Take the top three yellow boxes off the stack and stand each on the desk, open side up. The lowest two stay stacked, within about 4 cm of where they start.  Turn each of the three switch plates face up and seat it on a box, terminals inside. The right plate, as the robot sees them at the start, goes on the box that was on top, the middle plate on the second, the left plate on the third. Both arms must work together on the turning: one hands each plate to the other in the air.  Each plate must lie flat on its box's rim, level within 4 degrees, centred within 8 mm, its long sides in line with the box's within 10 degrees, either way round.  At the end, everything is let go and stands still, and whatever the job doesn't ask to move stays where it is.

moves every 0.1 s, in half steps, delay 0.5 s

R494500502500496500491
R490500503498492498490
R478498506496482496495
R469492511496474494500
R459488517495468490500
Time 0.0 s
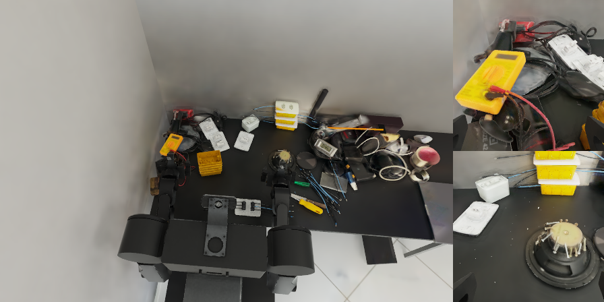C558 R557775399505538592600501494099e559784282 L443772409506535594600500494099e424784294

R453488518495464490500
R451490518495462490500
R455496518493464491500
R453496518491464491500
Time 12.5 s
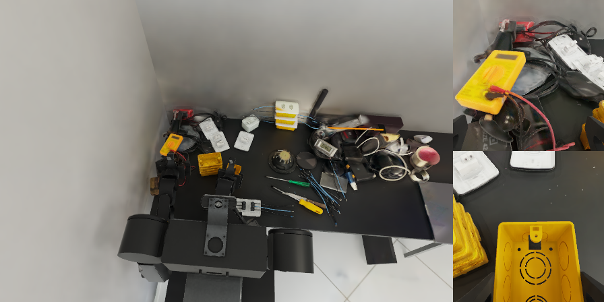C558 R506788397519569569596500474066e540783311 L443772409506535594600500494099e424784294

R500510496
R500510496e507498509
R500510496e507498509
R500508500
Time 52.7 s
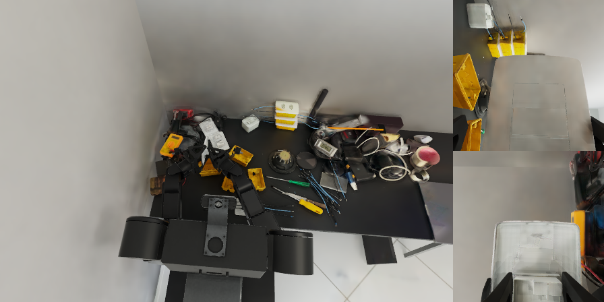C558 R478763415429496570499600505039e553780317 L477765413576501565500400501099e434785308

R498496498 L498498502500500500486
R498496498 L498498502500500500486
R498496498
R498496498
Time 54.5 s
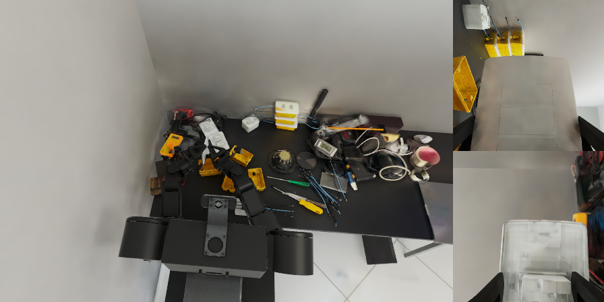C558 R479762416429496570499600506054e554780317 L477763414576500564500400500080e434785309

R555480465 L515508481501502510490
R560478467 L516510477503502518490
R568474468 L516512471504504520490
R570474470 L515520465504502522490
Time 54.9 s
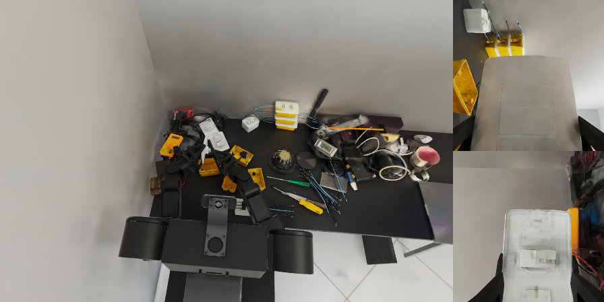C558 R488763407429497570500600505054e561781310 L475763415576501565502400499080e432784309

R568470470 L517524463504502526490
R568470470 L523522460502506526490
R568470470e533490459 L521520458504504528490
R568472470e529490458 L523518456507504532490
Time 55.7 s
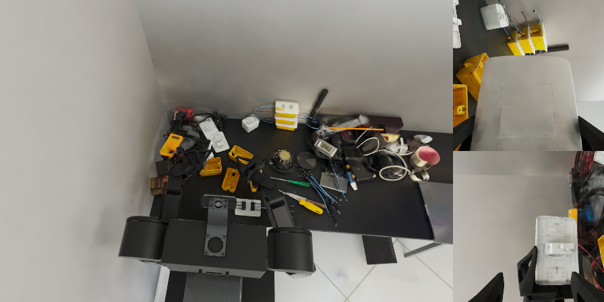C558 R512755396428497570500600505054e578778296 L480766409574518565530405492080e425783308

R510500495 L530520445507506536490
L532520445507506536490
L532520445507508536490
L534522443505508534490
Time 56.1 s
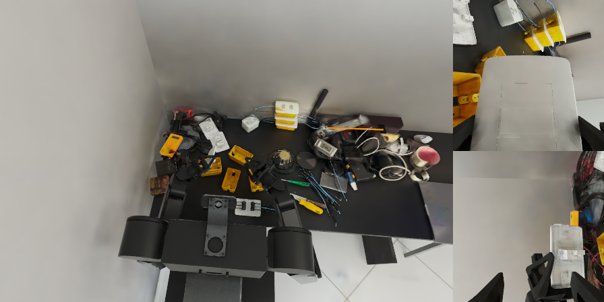C558 R519751393429496570499600506054e581777292 L482769404570529565547412489080e421783307

L532522445505506534490
L532520445505508534490
L532518445505508534490
L530518449507506536490
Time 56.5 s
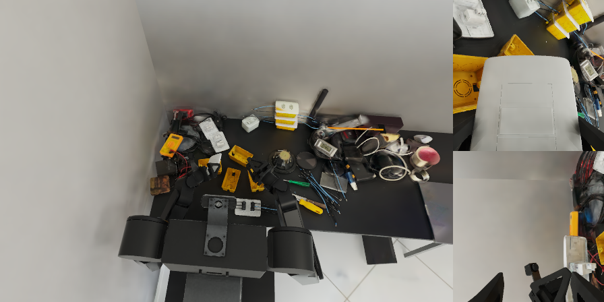C558 R521751393429496570500600506054e583776291 L486772397560543567569430483080e418782307

L534518449507508534490
L536516453505508532490
L535516457505506534490
L532510473503506518490e530508496
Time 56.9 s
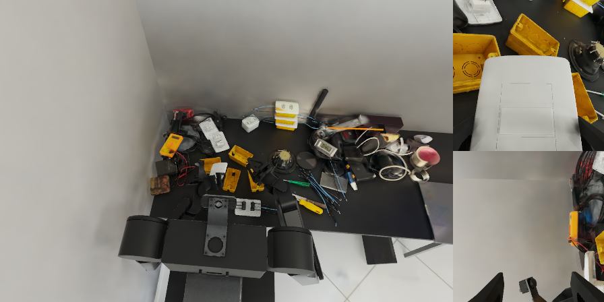C558 R521751392429496570500600506054e583776290 L490777387546557568587456478080e417781310

L534516479501506514490e532508493
L522522480502502522490
L524520480499504516490
L525520488499504508490
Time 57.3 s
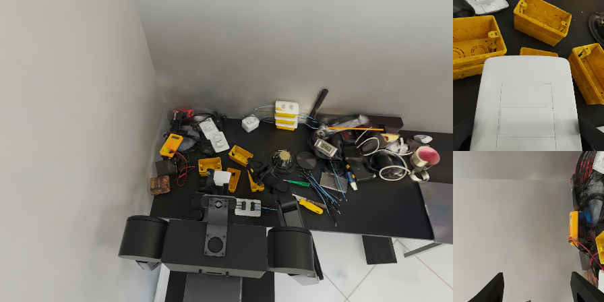C558 R521751392429496570500600506054e583776290 L493780379530563571595483474080e420782311

L516514501500500506490
L518516503498502506490
L520510504500502504490
L517506509
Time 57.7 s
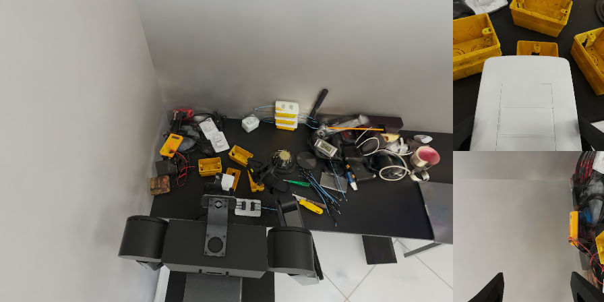C558 R521751392429496570500600506054e583776290 L497782377525565572596495472080e424782312

L517506509
L515504509
L512502505
L512500499
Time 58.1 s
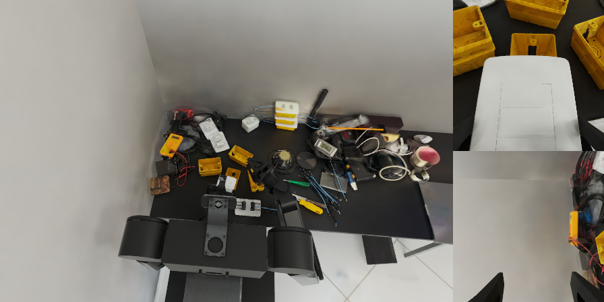C558 R521751392429496570500600506054e583776290 L498785378522566572596499471080e425783313

L512500497
L512500497
L512500497e513504491
L512500497
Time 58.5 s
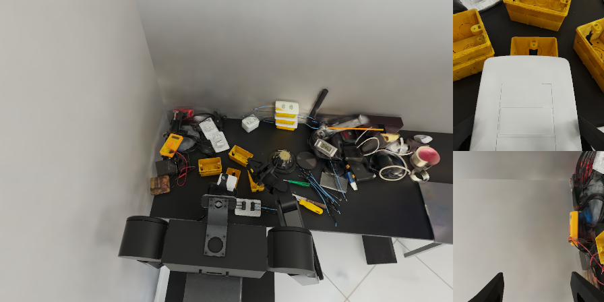C558 R521751392429496570500600506054e583776290 L499786379521565573596501472080e426783314

L504502496
L500506496
L500504496
L498504498
L500504496
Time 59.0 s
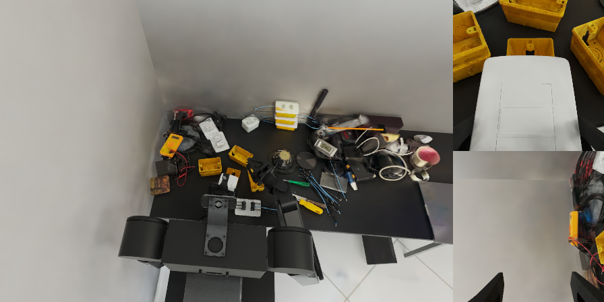C558 R521751392429496570500600506054e583776290 L500785380522565573596500471080e427783314

L500504496
L500504496
hold
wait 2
L505500508
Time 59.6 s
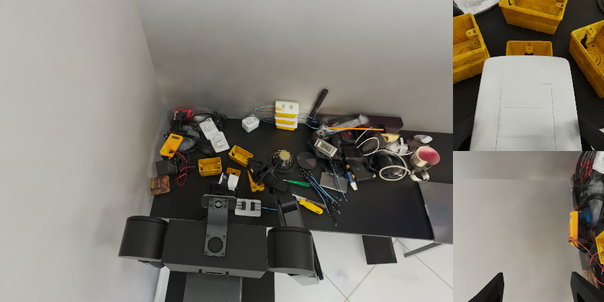C558 R521751392429496570500600506054e583776290 L500785380522565573596500471080e428783314

L508502519
L516502545
L519502567
L519496581506498502490
L514500569
L507504544
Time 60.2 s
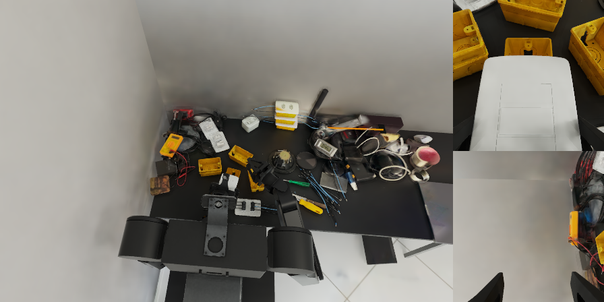C558 R521751392429496570500600506054e583776290 L501787380522566571596499471080e429783315

L504510528
L506514522
L503508516
L501506512
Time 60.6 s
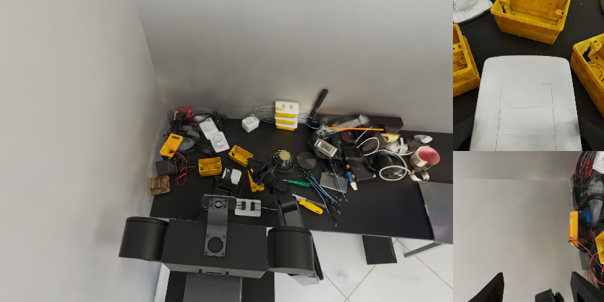C558 R521751392429496570500600506054e583776290 L505789391523566572596499471080e432782320

L501506510
L501506508
L498504506
L501498508
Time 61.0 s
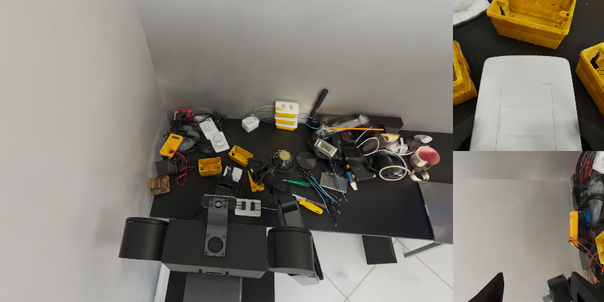C558 R521751392429496570500600506054e583776290 L505792393522566572596500471080e433782321

L500500506
L500502506
L500502506
L498508504
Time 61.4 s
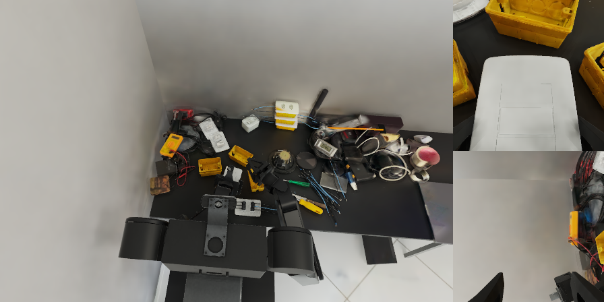C558 R521751392429496570500600506054e583776290 L505794394522566572596500471080e433782321

L500510504
L498512502
L500510500
L500506498
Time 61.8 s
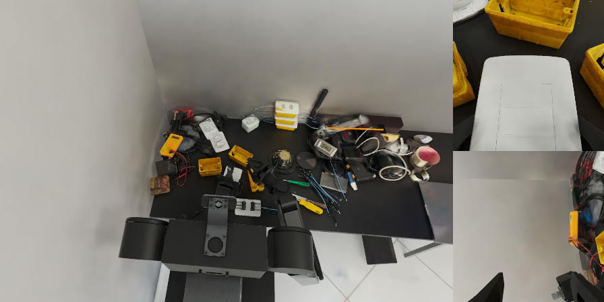C558 R521751392429496570500600506054e583776290 L505795395522565572596500471080e433782321

hold
hold
hold
hold
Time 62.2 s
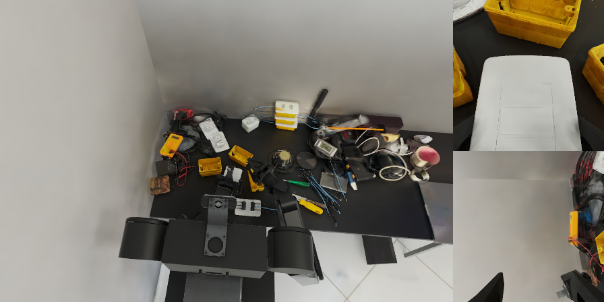C558 R521751392429496570500600506054e583776290 L505797395522565573596500471080e433782321

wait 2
R506498498 L500502500500502500521
R511496493 L500502500500502500521
R523492490 L496496498500500502516
R533490485 L496488498
R533492489 L496470494
R523494492 L494454494
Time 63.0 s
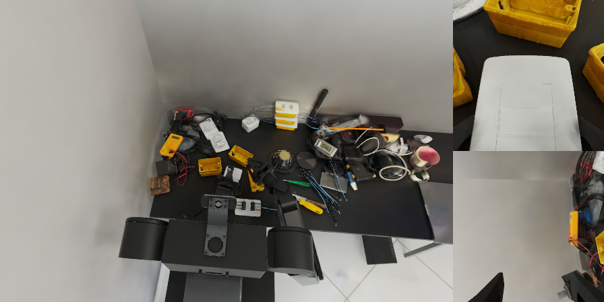C558 R521751392429496570499600505054e583776290 L506797395523565573596500471084e433782321

R510498495 L495432508504496498500
R506498498e490506495 L492424523502494498500
Re486508497 L490424553502490498467
R502498502 L488418579502486496467
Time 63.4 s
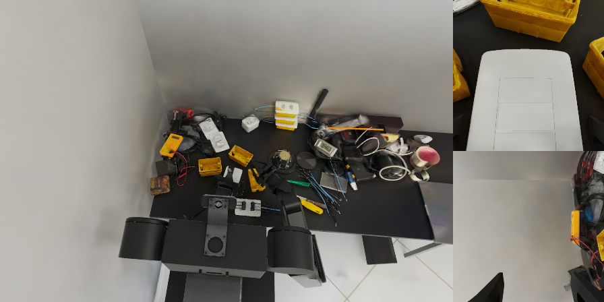C558 R525749390429495570499600505054e585775288 L505798394522567571596500471099e433782321

L488434575502486498480
L486456573500484500500
L482474576496484500500
L483472584496484500500
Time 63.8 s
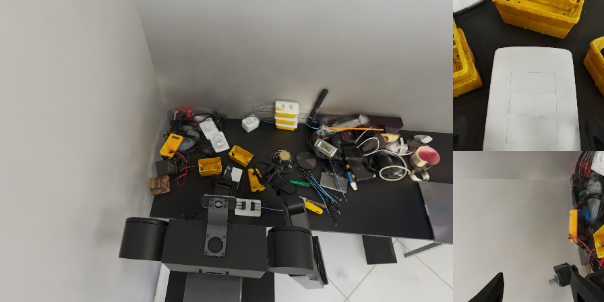C558 R528749389429496570500600505054e586775286 L503790394518572567597500475086e434781325

L481472586494482500500
L485478583492482501500
L484482582492482501500
L483482584492482501500
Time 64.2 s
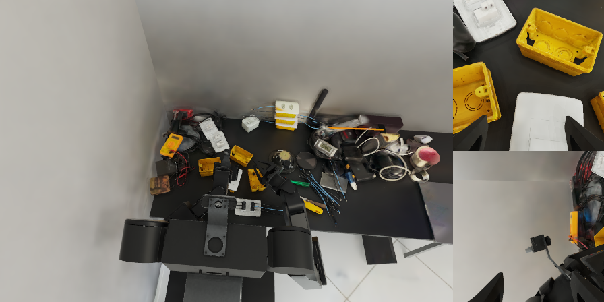C558 R528749389429496570500600505054e585775286 L500783407511574566599498485065e438777335

L483482584492482501500e514448571
Re490506499 L482480582492482501500e512442573
Re488506499 L479482584494486502500
L484492574494488500500
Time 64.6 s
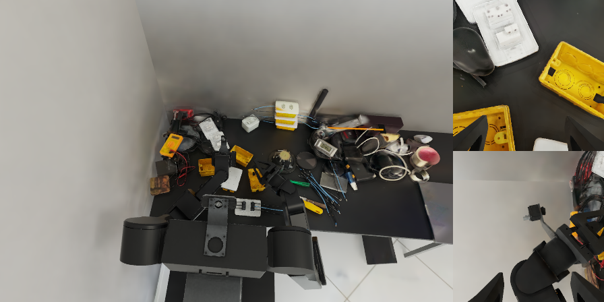C558 R528749389429496570500600505054e584775286 L496781421503579562600498498065e443771345

L485498563494488502500
L491492543496492500500
L497494534e501464534
L497496534500498500500e496468530
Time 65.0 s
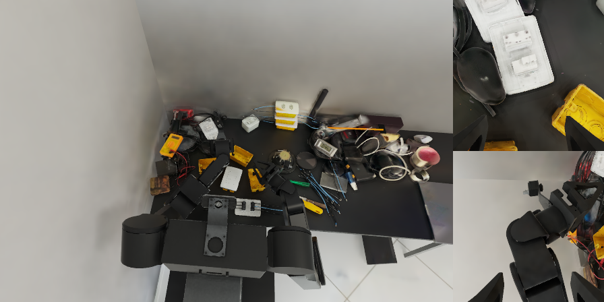C558 R527749389429496570499600505054e584776286 L493781435497583555600498510065e446763356

L487492537503498508500
L487492533504496504500
L492494525
L500488520502498500500e496476520
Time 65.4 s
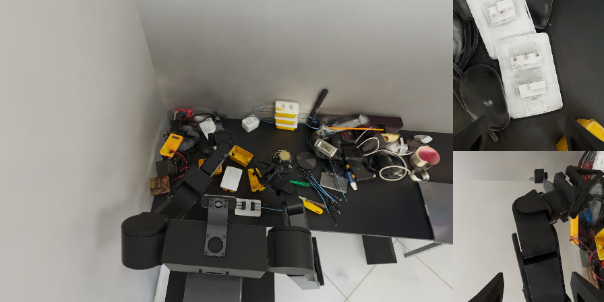C558 R528749389429496570499600505054e583776286 L492784442496587550599496516065e449757362

L502484522e496474522
L496480528506502504500
L494490523
L493490517
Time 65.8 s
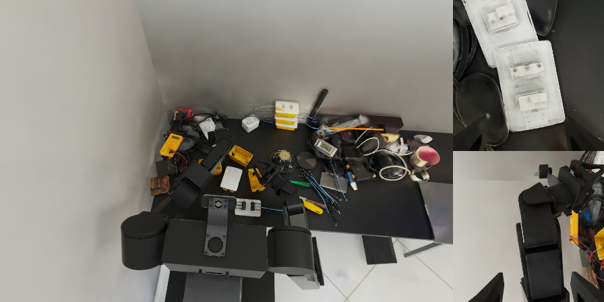C558 R528749389429496570499600505054e583776286 L489787446491586550598500518065e449754364

L495482514
L497478516
L497478516
L497478514
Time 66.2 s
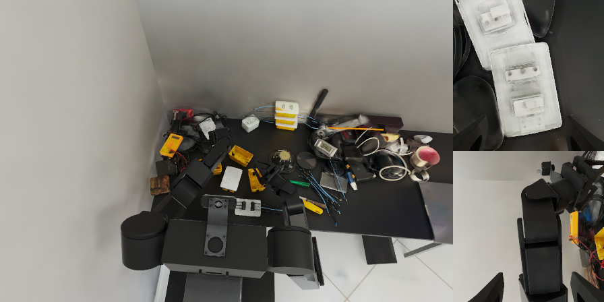C558 R528749389429496570499600505054e583776286 L490788448492587549598499518065e450753366

L497476516
L499480512
L498488506
L500496502
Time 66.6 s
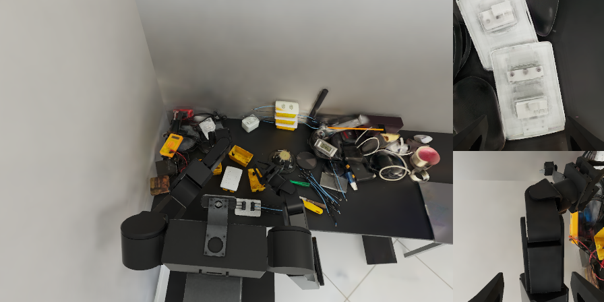C558 R528749389429496570500600505054e583776286 L490789448491587549598500518065e450753366

hold
hold
R500500502500500500540 L498508506
R500500502500500500540 L497518512500502500500
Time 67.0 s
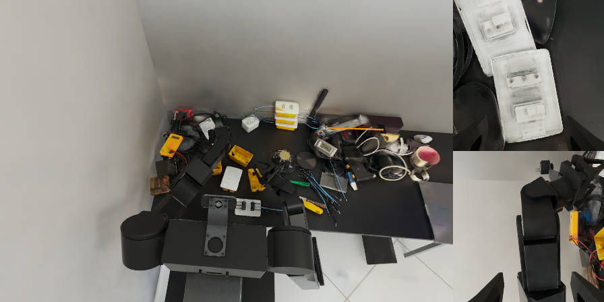C558 R528749389429496570500600505054e583776286 L490787450492586550598499518065e450752367

R502496498500500500531 L492542521498504502500
R506490496500500500512 L486560529498504502500
R510480495 L488562523496502500500
R512474497502498500500 L493556517494502500500
R510482521502492500500 L499538510
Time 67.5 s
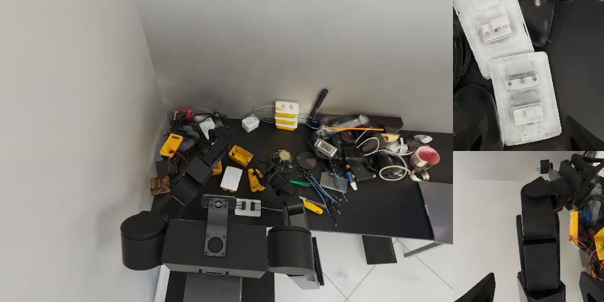C558 R528749389429496570500600505078e583776286 L490787451493586551599498517065e450751367

R504490544500486500500 L500526506
R500510572498486498500e494500579 L504516502
R494528577496486498500e486500577 L506510498e503484510
R490532577494490502500 L508506497e501486510
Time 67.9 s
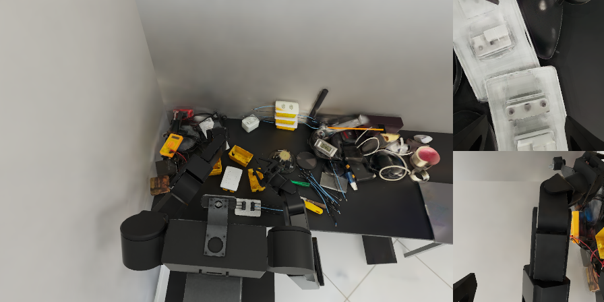C558 R529747388429496570499600504099e584776288 L487797457495585552599498513065e451749369

R486532573494486502500 L496498506503502508500
R488532577494486500500 L488500505
R488532579492488501500 L492504501
R486532577494486500500 L494504498
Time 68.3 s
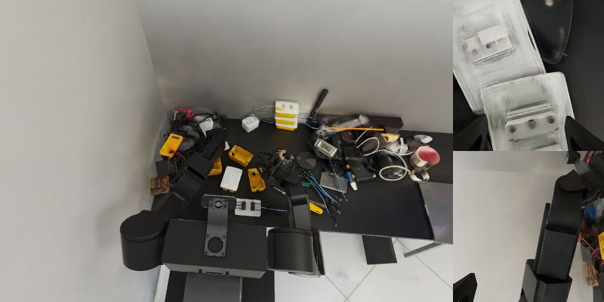C558 R529745396422497563501600506099e585774296 L487801458495586550599497514065e452747370

R486534577494486500500 L496504498
R488536579492488501500 L496502500
R486534577492488501500 L496502498500500502461
R484534578494486500500 L498500500500500502461
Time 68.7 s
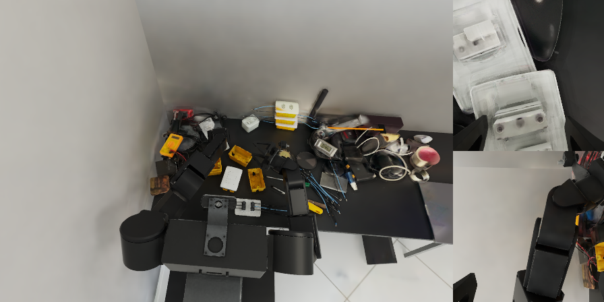C558 R527749410417497555500600505099e584772310 L489801459496586551599497513065e453745371

R489528557494492500500 L500500500500502502476
R493526541492496501500 L500500500500500500484
R494520525496494500500 L498500500500500500484
R494518521 L500496500500500500484e491490507
